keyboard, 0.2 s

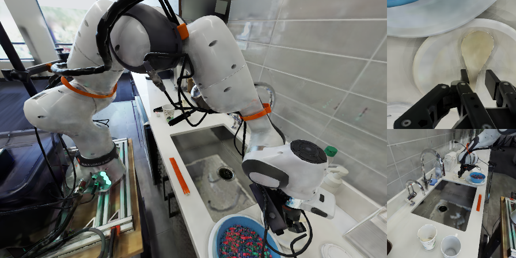R 343 540 249, 23 97 2, -12 1 99, 29. Camera 746, 3 57 82, 100 -5 0

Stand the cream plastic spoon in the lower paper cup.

-
